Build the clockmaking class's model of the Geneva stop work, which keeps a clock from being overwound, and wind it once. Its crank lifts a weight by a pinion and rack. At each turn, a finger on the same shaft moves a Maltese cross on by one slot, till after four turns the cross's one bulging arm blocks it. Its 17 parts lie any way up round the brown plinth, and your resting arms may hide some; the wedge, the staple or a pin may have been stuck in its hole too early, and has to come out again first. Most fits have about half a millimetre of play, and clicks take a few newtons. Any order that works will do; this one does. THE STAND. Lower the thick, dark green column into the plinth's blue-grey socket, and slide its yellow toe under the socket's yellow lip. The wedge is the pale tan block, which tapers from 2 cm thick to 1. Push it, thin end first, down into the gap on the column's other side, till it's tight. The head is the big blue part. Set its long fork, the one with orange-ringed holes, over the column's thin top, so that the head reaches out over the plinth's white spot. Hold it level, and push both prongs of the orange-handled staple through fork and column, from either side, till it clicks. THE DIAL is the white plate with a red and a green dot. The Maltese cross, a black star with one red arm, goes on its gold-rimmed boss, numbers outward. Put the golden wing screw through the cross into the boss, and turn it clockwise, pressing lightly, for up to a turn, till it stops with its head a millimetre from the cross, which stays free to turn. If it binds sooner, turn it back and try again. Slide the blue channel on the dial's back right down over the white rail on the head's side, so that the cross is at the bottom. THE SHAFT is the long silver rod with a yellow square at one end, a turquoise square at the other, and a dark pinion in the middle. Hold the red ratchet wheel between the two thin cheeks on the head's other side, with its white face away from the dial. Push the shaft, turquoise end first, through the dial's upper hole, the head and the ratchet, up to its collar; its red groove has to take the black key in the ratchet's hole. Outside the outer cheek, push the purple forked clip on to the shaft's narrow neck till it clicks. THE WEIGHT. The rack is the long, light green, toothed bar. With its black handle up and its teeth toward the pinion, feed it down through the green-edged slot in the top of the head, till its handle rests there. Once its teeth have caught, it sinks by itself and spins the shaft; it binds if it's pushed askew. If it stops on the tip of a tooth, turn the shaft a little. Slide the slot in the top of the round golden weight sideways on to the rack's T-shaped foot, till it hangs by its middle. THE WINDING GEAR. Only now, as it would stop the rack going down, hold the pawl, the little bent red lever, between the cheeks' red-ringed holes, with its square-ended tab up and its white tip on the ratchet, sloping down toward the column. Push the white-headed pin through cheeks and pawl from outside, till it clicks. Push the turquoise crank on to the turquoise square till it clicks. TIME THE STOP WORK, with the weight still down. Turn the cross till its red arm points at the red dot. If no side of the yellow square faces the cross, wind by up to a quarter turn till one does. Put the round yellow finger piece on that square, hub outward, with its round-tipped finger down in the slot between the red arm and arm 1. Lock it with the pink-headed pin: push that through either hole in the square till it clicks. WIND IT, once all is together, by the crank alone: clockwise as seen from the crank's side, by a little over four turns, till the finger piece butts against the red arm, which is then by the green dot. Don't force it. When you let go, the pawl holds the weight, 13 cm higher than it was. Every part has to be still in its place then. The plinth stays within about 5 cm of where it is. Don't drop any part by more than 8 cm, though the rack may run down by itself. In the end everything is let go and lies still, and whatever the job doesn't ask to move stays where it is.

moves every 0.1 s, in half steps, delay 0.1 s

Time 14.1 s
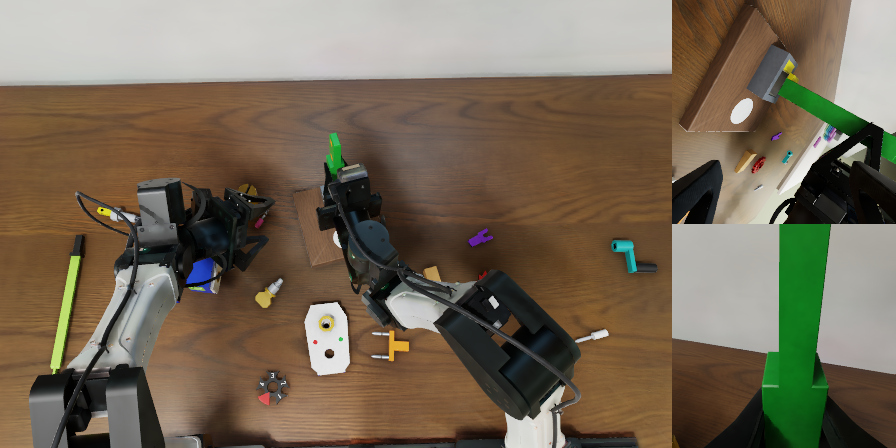C568 R500690353471503596596502529024 L475701329568554549520422559070

R501498502
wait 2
R500504500
R502508499
R502510499
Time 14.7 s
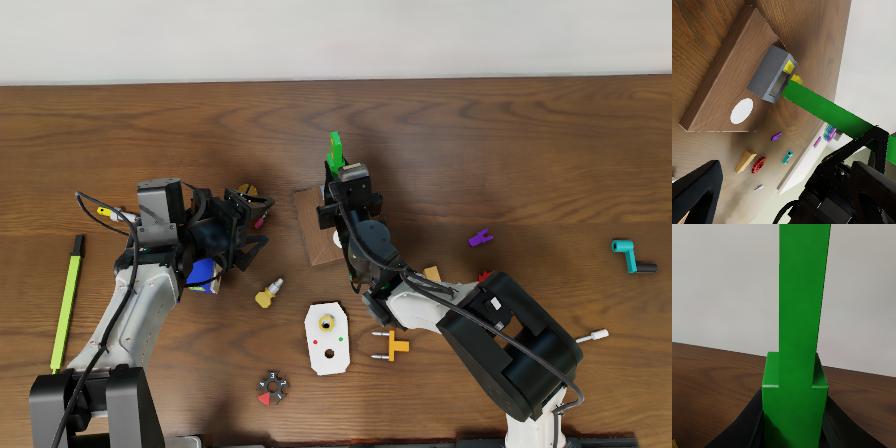C568 R501689353471502596596502529024 L475701329568554549520422559070

R503516497
R502520499
R502524499
R500526500
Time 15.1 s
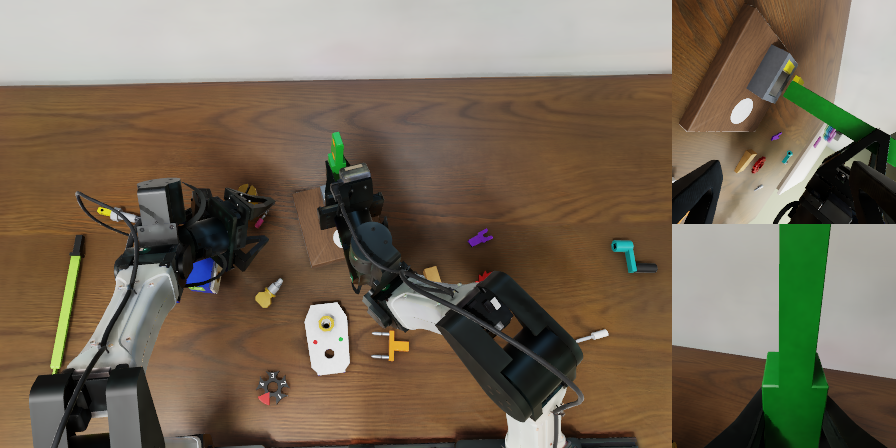C568 R501689352471501596596503529024 L475701329568554549520422559070

R500532500496500495490
R498532501495500494490
R498534501495500494490
R498534501495500494490
